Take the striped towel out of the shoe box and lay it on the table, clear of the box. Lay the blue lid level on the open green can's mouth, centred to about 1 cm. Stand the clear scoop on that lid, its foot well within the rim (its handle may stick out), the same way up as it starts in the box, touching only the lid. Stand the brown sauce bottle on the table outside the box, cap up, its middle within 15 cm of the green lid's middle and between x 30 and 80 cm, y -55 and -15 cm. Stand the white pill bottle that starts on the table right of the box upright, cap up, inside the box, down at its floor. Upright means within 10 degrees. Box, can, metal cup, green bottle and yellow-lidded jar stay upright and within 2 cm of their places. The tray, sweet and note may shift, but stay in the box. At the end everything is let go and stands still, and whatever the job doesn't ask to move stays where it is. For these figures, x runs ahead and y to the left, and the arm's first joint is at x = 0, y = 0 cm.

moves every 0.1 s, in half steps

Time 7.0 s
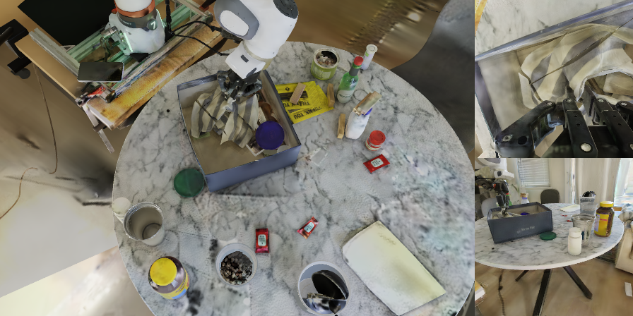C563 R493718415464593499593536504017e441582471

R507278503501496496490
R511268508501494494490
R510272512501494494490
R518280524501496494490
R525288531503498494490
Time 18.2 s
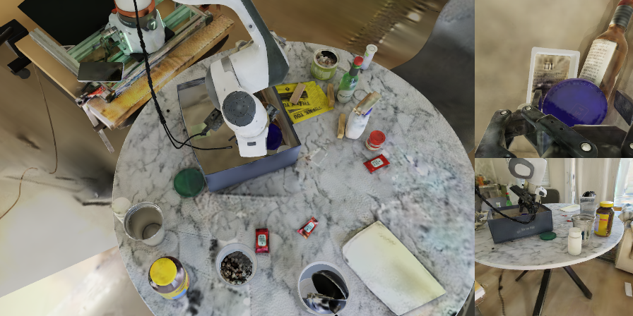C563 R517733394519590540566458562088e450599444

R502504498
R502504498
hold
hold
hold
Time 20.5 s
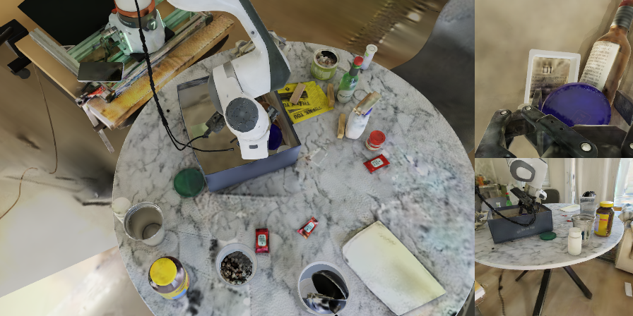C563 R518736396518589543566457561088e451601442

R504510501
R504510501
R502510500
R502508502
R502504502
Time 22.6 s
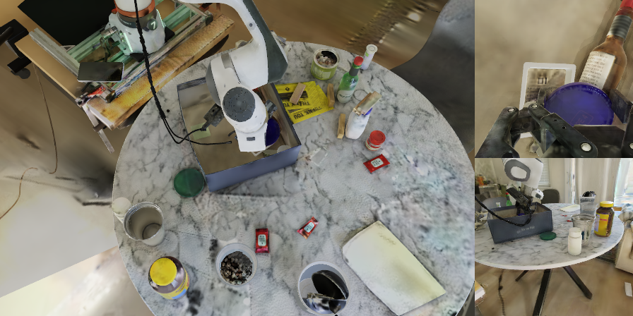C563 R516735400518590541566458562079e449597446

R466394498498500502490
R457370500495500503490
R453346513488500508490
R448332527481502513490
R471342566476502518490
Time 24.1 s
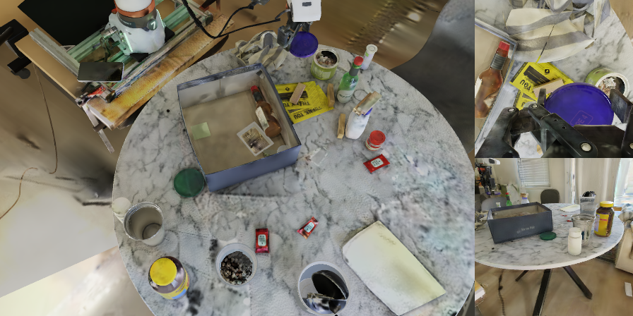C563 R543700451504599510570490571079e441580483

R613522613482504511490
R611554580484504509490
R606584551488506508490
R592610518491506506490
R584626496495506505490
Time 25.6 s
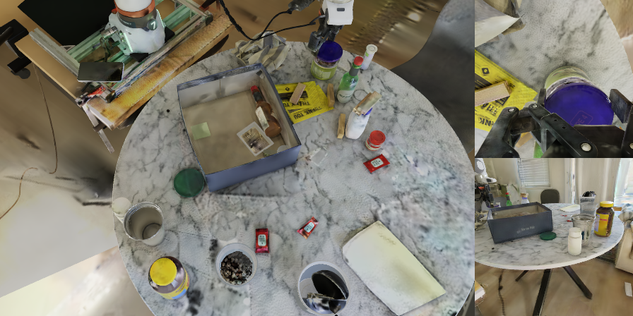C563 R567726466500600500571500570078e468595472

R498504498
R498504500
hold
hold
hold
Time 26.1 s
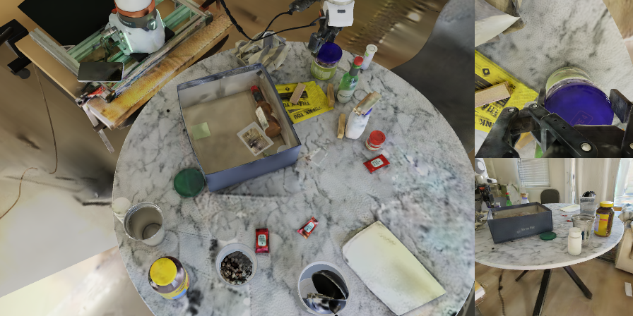C563 R567726466498600500571501570078e469596471

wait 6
R498512498
R499528496
R501534496
R500538498
R506530499
R510520500
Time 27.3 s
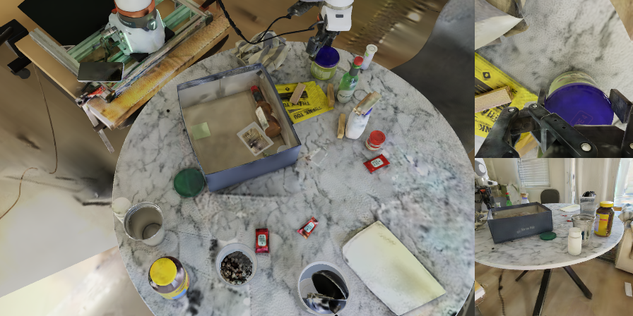C563 R566730465496600500571502571078e470598471

R512512500499502494490
R512508500499502494490
R510508500499502494490
R506508501
R502506500
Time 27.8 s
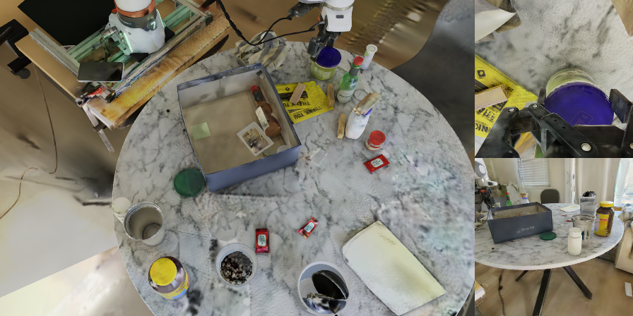C563 R568731465499600500571501570078e471598471

R498506500
R498506502
R496506501
R496506501
R496506501
R496506501
R496506501
R496506501
R496506501
R495500503
R493496503
R493498503
R493500503
R493500503
R493500503
R493500503
R493500503
R493500503
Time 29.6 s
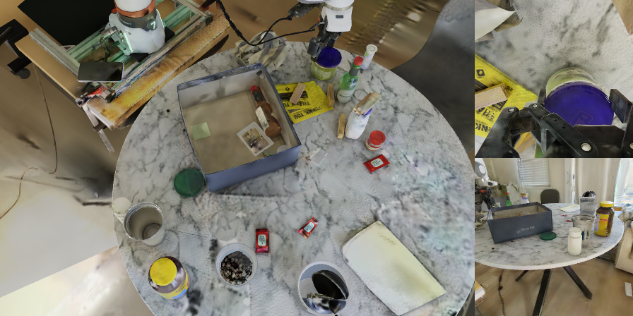C563 R568731465500600500572501570078e471598471

R493500503
R493500503
R493500503
R493500503
R493500503
R493500503
R493500503
R493500503
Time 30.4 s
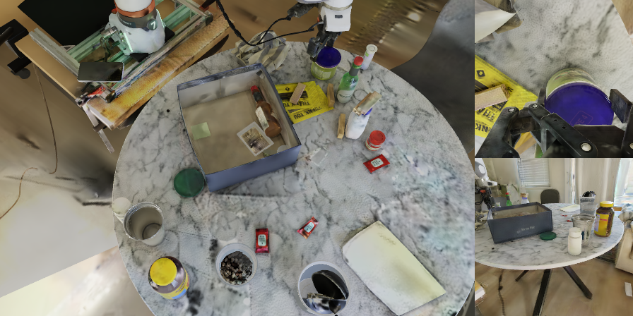C563 R567731465500600500571500570078e470598471

R496500501
hold
hold
hold
R498500502502500502514
R498500502502500502510
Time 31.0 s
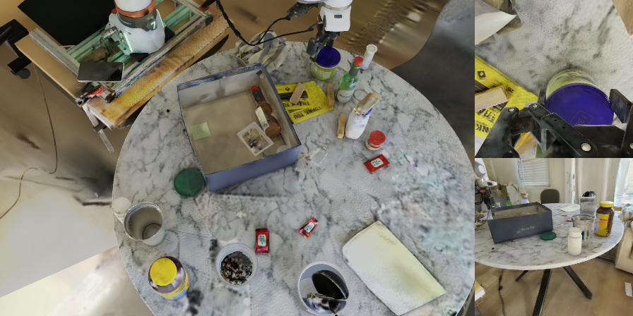C563 R567731465499600500571501570081e470597471

R498500502502500502510
R504498501
R513466498
R513438498
R496400501501506494500
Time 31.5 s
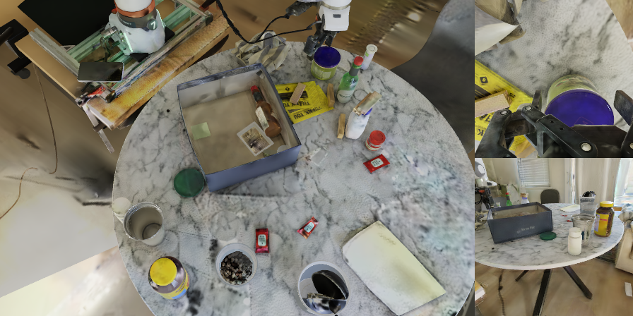C563 R566730467498600501572501569088e468596472

R477372506502512490500
R440374515504518489500
R402388522505522487500
R372430528502524488500
R358464530503524486500
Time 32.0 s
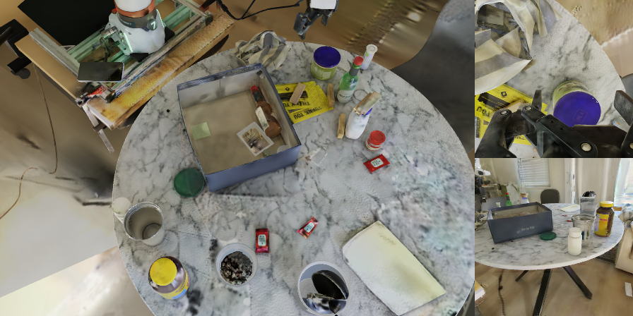C563 R555713472503600507581494559088e454585479

R354490531501526484500
R354502529501526482500
R396498513497518485500
R438490496494510487500
R476482487492504488500
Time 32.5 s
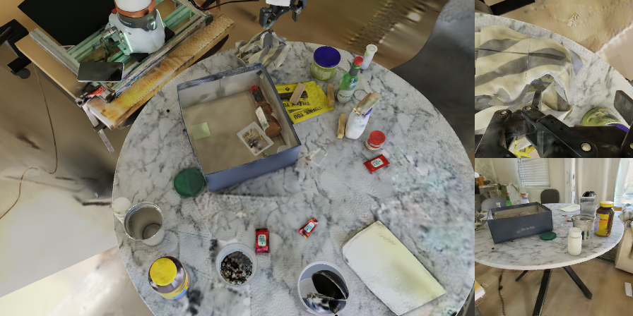C563 R535715479508599509587488548088e438578490

R500480488494502491500
R508484489496500491500
R512486490495500493500
R509490494497498493500
R505492495
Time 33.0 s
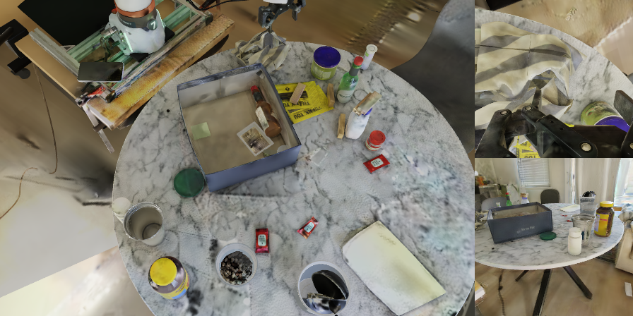C563 R535713477512599507587486547088e436578492

R501496496
hold
hold
hold
hold
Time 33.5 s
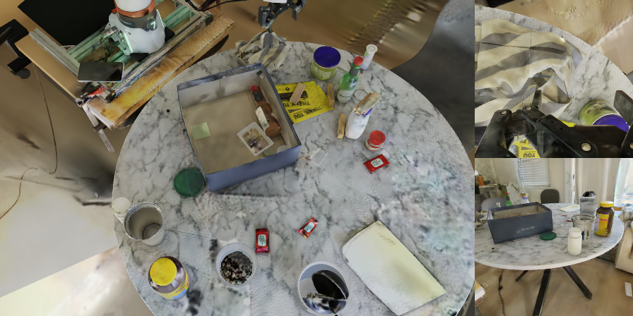C563 R535713477513599506587486548088e436578492

hold
R505532507
R510566512
R513592517
R515610517
R518604514503504505500
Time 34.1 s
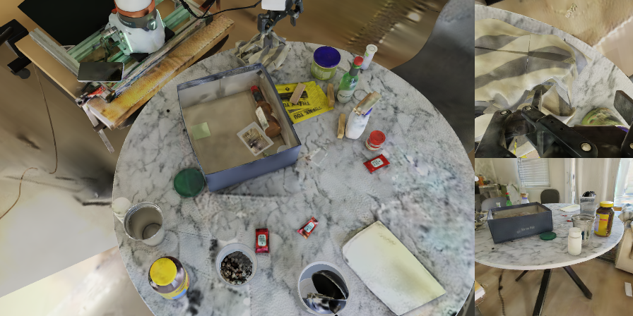C563 R535722478514599505586485549088e442579488

R520594512503504505500
R515568509503506505500
R511550508503504507500
R513536515503504507500
R519528518503504507500
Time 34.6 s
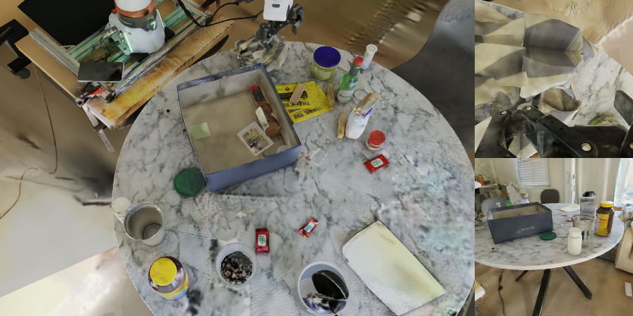C563 R537729478515599506586485549088e450583482

R541526528503504507500
R563524534503504507500
R578524537501504506500
R587524537501502506500
R574524528501502506500
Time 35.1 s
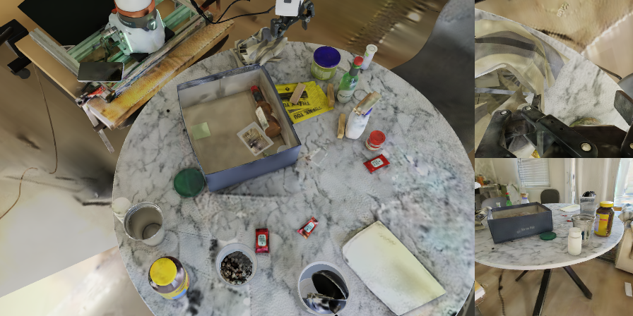C563 R547729484515599507586483549088e455585481

R558524517500504508500
R538522505500504508500
R522520500498504508500
R513518496498504508500
R507516497497502507500
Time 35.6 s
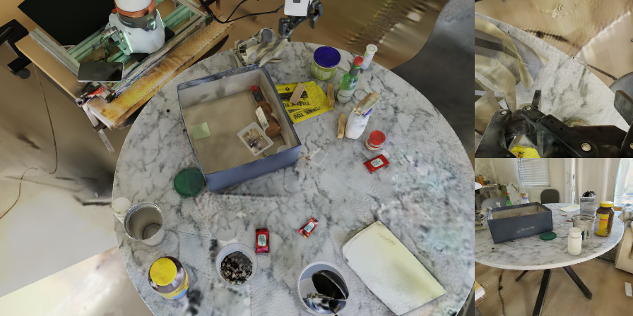C563 R552730486515599508586483548088e459588480

R506516499497502507500
R506516499497502507500
R506514499499504506500
R506512499
R504506499
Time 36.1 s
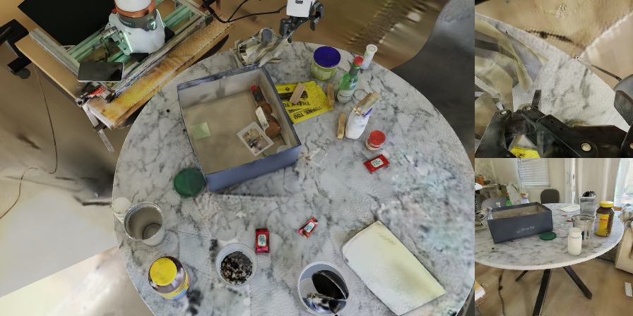C563 R553732486512599507587486547088e461589480

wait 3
R498496502
R496496501
R496496501
R496496499
R496496499
R496496499
R496496499
R498454500
R500410502
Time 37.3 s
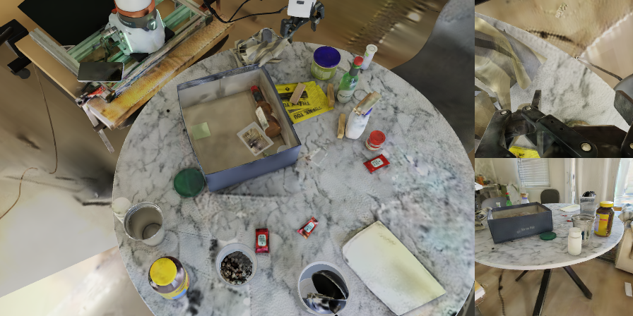C563 R554731486512599507587487547088e460588480

R494376501498508502500
R484358499495514505500
R466382496492526511462
R452416493489538514462
R444454495489546516465
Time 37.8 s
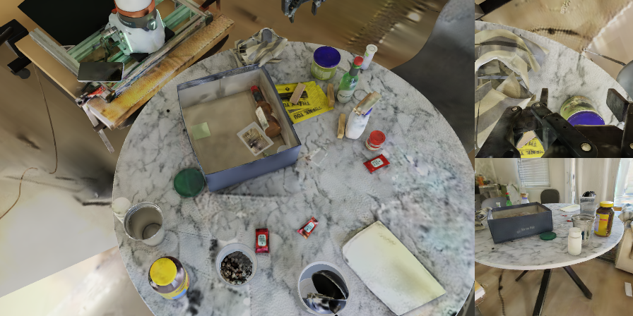C563 R550710484507600500594494534069e447581487

R440482495488548518476
R429496490484558521487
R417502488481568525500
R411500487478574528500
R409498487476578528500
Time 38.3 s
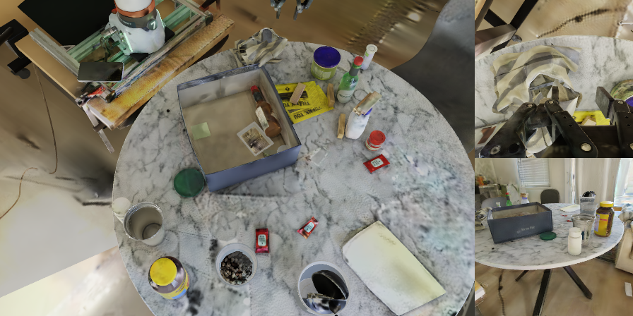C563 R535708482488599490599512494051e442579490

R411496487476578528500
R415494488476578528500
R444496493484554519500
R476498497492530511500
R498500502497512504500
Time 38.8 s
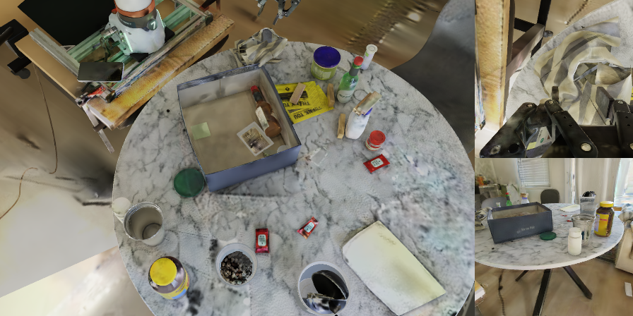C563 R522707480470594486587521456051e442579491

R506500503
R507502503
R507502503
R507502503
R506504503
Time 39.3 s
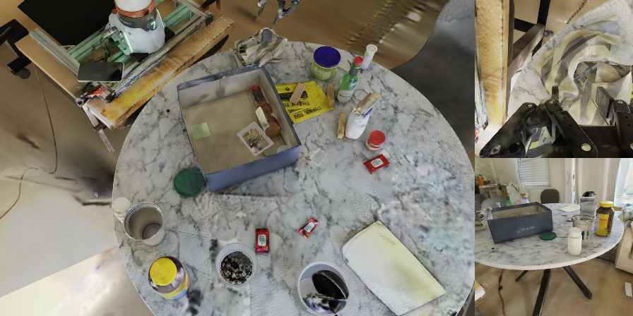C563 R522707480470594486586521454051e442579491

R506506503
R504506503
R504506503
R502504502
hold
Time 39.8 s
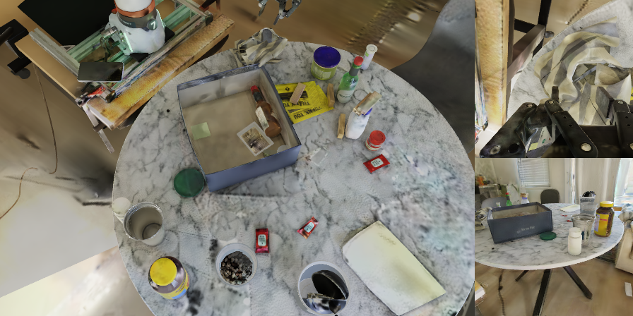C563 R522707480469594486586522454051e443580490

hold
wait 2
R483536491
R469572482
R467580481
R471574482
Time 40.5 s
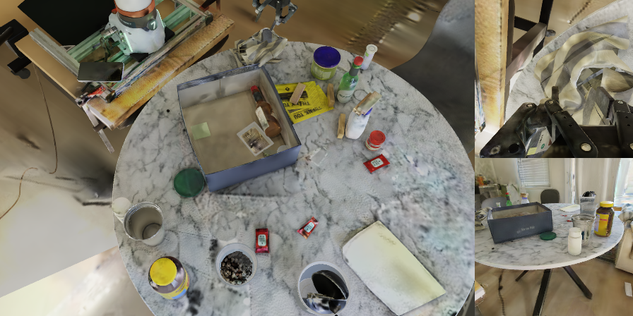C563 R520714479468594486587523456051e445580489

R479556484
R486542487499504496500
R490528488499504496500
R494518491499504496500
R496512491497504493500
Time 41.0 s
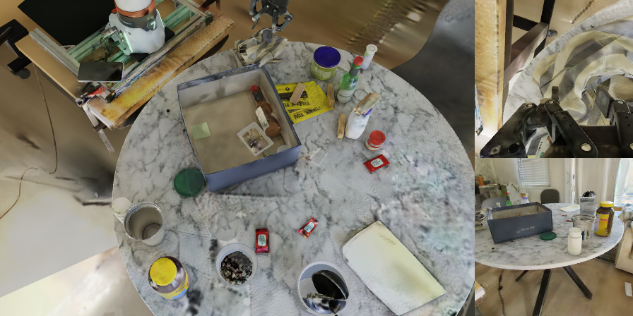C563 R518719479467593487587525456051e448581487

R496510491497504493500
R495510493497504493500
R493510493499504496500
R493508493
R493504495
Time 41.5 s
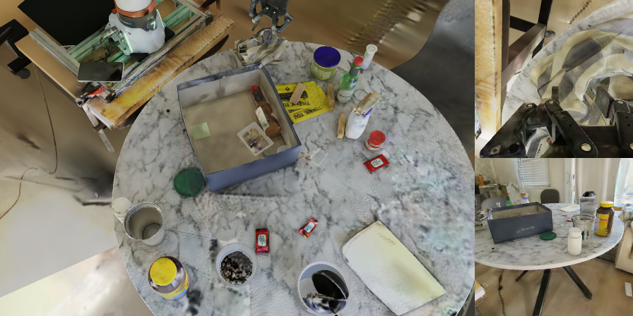C563 R518721478468594487586523455051e448581487

R494502497
R494498499
R496498499
R496496499
R498496500
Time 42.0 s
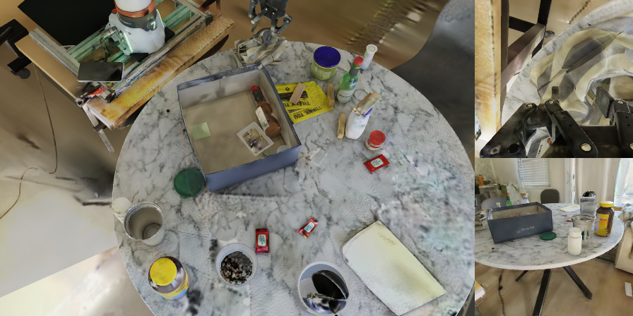C563 R517721478469594487586522455051e448581487

hold
hold
hold
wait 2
R500500500500500500460
R500500500500500500460
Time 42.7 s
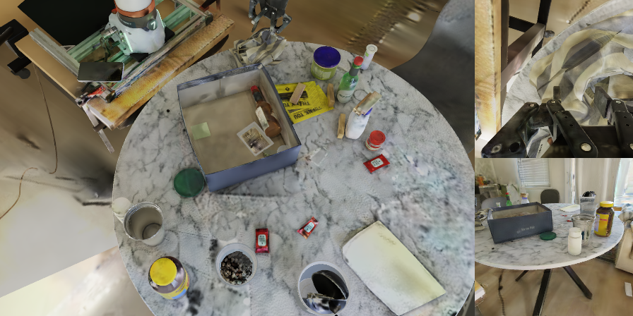C563 R517721477469594486586522455047e447581487

R500500500500500500460
R500500502500500500464
R500500502500500500474
R500500500500500500480
R502498500500500500480
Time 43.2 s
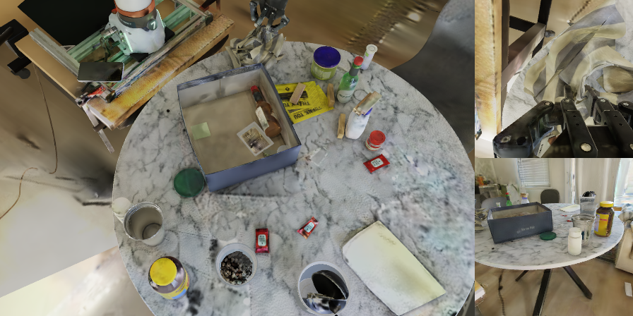C563 R517721477469594486586522455021e447581487

R502498500500500500480
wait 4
R514484503
R524472503
R544470502
R559474501
R567484501
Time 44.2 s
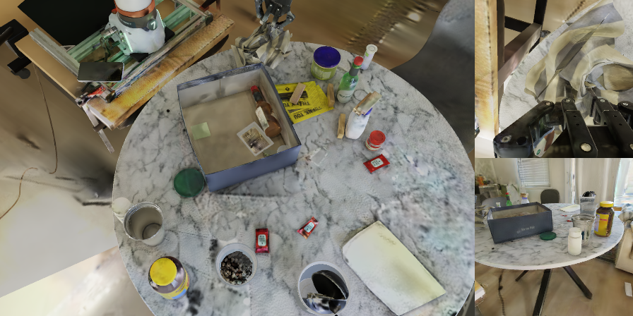C563 R522717477471594485587520454019e448581487

R573498500
R572514497503500505482
R570524497503500507485
R555536498501500506486
R545542498501500506486
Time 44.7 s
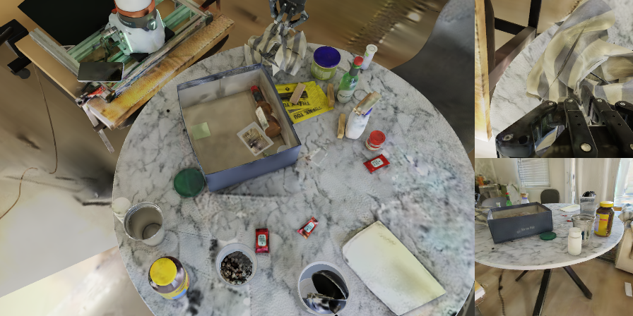C563 R532717476471595486587520455015e454584484

R531538498
R521528498
R513522496
R507518493
R503516493
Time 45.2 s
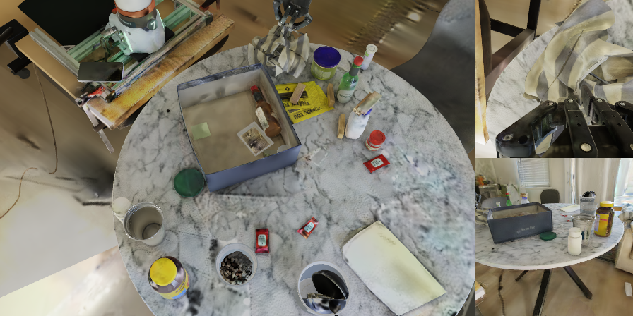C563 R535719477470595487587521455015e457586483

R503516493
R503516494
R503514496
R500510498
R498506498
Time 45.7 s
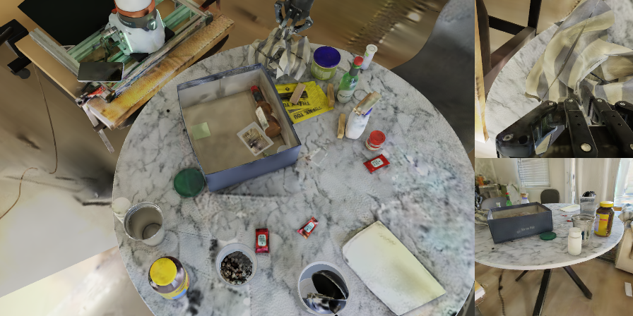C563 R535721476468594486586523455014e460588482

hold
R503492505
R505486507
R503488507
R501488506
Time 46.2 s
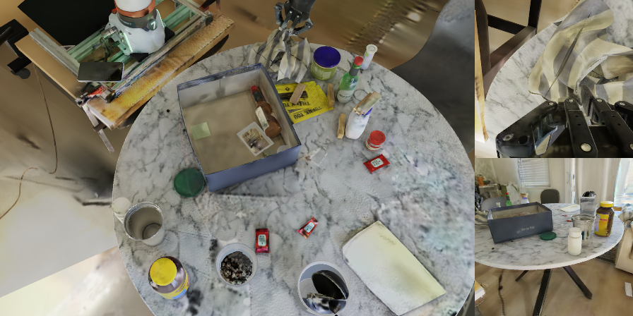C563 R535722475468594486586523455014e461588481

R497490506
R497490506
R495492503
R493496503
R493500503
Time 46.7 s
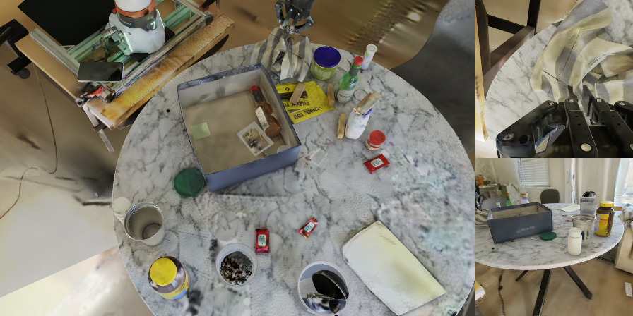C563 R536720476469594486586522455014e460588482

R493502503
R493504503
R493504503
R496502501
hold
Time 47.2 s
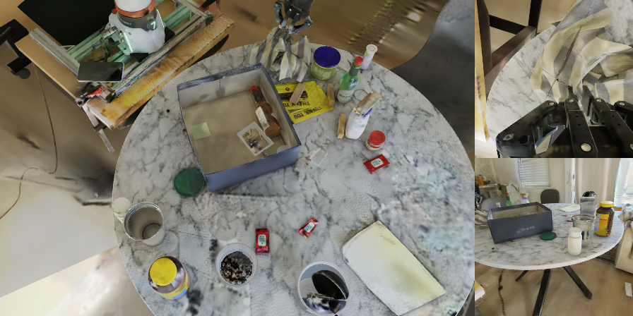C563 R535721476468594486586523455013e460588482

hold
hold
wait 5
R505498497496512497490
R506496491491526494490
R506498489487536493490
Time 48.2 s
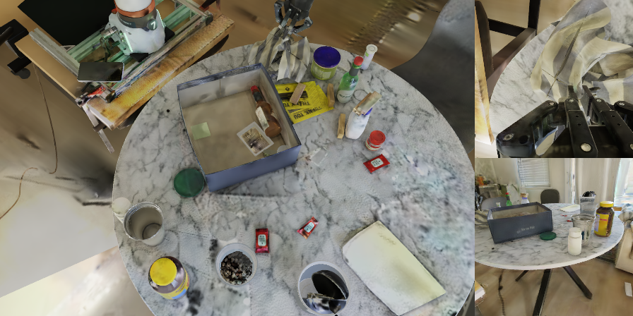C563 R535720475468594486583521448013e460587482

R507502487487540493490
R507510487487538493490
R509518487489536494490
R508518491493524497490
R507516495494514499490
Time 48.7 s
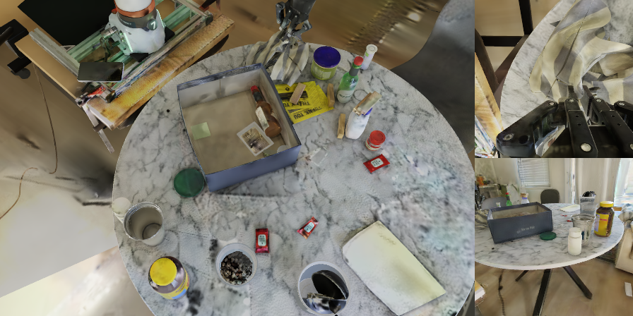C563 R535721473469594487571514431013e459587481

R508516502498508500490
R508514502
R508514502
R508514502
R507514503
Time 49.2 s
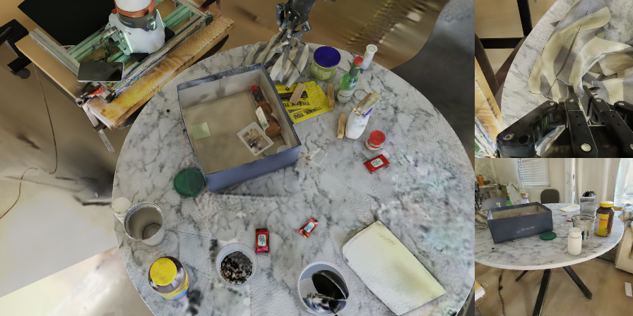C563 R535721473469594487570513429013e460588481

R507510503
R506506503
R506506503
R506504503
R503504505
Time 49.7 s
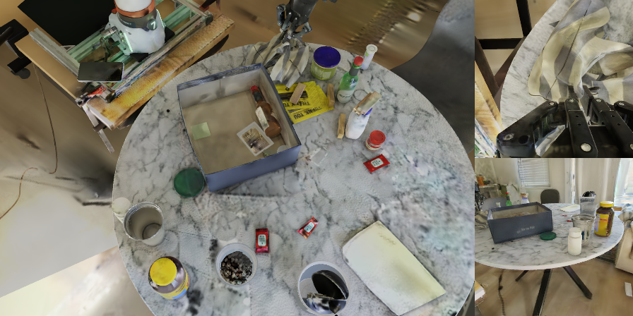C563 R536722473469594487569513429013e461588481

R503502505
R501500504
hold
hold
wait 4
R498500502500498500527
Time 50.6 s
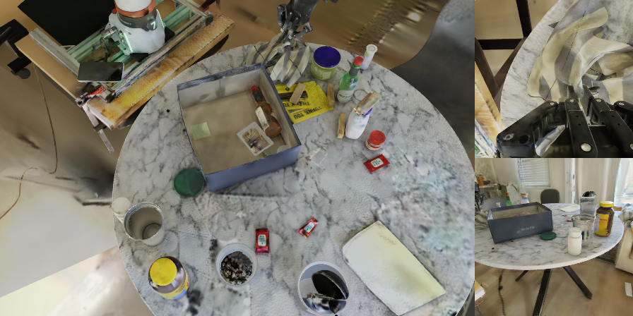C563 R536722473469594487569513429013e461588481

R498500502500500500527
R498500500500500500527
R496500499500500500517
R508468502500500500507
R517438505
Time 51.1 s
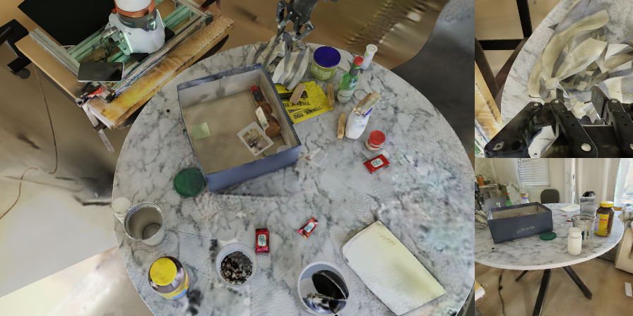C563 R536722474469594487569513429041e461589481

R522404480500490500500
R524380452499482496500
R512372405500468492500
R499376369502458490500
R479398345502450488488
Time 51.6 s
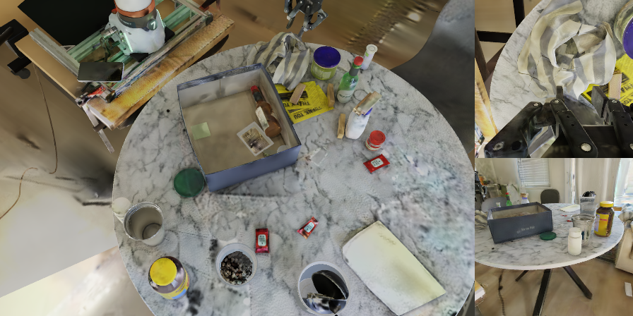C563 R542706465474595485578512439039e455585482

R464420336500446488488
R451450332499438485491
R441470328497432483500
R433480320497424481500
R428482315497422481500
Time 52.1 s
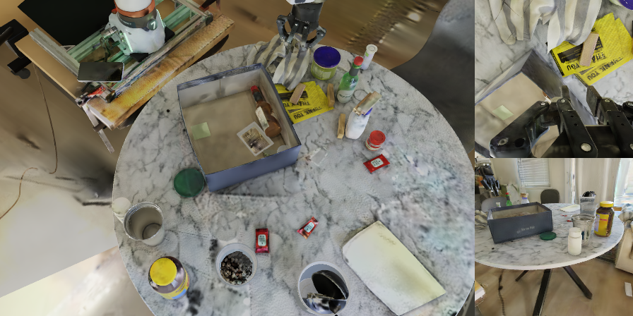C563 R538700435489598482596506471028e445581481

R424480312496418481500
R426478315496418479500
R428478325498420479500
R444478379497440485500
R451480385496444487500
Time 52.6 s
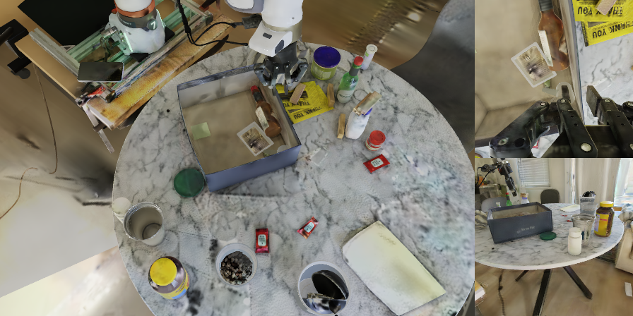C563 R527700403508598483599494514028e439580476

R468482425496456489500
R471494409496452487500
R469508386496450487500
R480544380496456489500
R493576378495466493500
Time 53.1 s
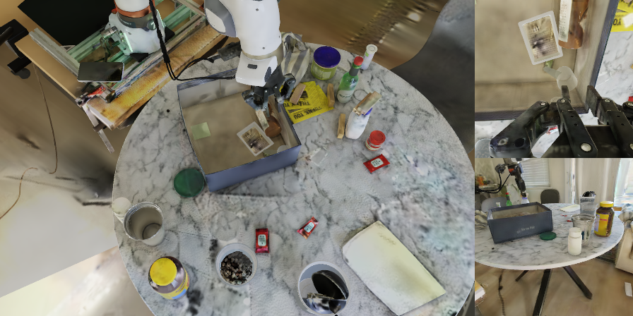C563 R522703388519597489591486538028e440582470

R513604401493476497500
R528618418494484499500
R532608437494490499500
R530592449494492497500
R520550459493494497500
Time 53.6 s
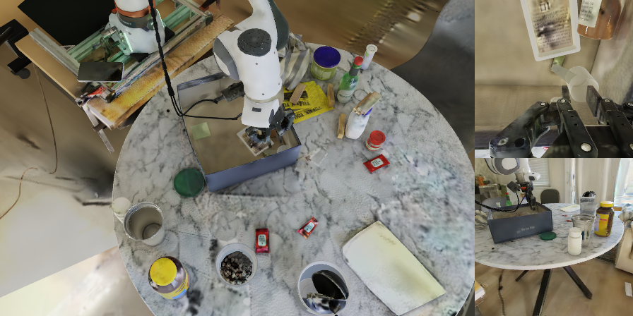C563 R526725379520598490589487543028e452592456

R513514466493494497500
R506488471493494497500
R501474474493494497500
R498472477493494497500
R496474481494494497500
